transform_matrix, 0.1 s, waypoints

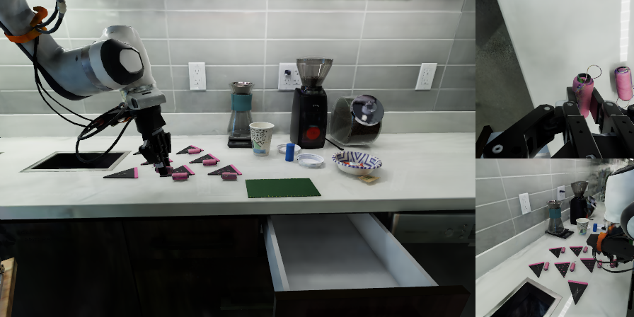R 463 205 64, 14 -15 -98, 70 71 -1, 19. Camera 261 -426 351, 53 76 -38, 82 -58 0
matrix: -0.698 0.702 0.138 0.463 0.685 0.712 -0.154 0.205 -0.207 -0.013 -0.978 0.064; gripper: 0.019

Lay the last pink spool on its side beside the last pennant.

matrix: -0.736 0.661 0.148 0.418 0.647 0.750 -0.136 0.251 -0.201 -0.005 -0.980 0.067; gripper: 0.000
